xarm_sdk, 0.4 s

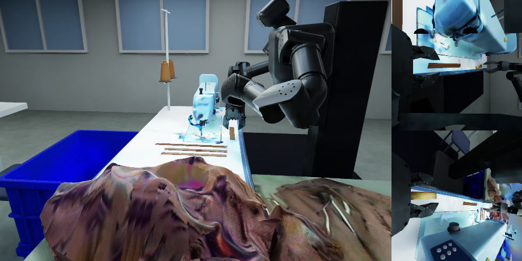R 194 -409 69, -10 70 -71, 99 14 0, 49. L 212 16 69, -1 -71 -71, -100 1 0, 43. Camera 266 1211 446, 10 -94 -32, -99 -10 0
right.set_servo_cartesian([194.3, -408.7, 69.3, 180.0, -45.1, 98.3])
right.set_gripper_position(388)
left.set_servo_cartesian([211.8, 15.9, 68.5, 179.9, -45.0, -90.4])
left.set_gripper_position(340)

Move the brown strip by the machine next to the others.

right.set_servo_cartesian([194.3, -408.6, 69.2, 180.1, -45.1, 98.2])
right.set_gripper_position(386)
left.set_servo_cartesian([213.0, 8.8, 56.6, 180.2, -45.0, -90.6])
left.set_gripper_position(347)
